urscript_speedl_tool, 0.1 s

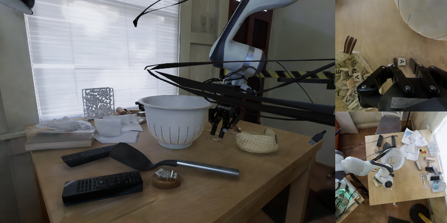R 193 250 714, -32 91 -25, -62 0 78, 35. Camera 275, 0 23 97, 100 -1 0

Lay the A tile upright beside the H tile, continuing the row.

speedl(in_tool([0.000, -0.006, 0.019, 0.00, 0.00, 0.00]), a=5)
rq_move(153)
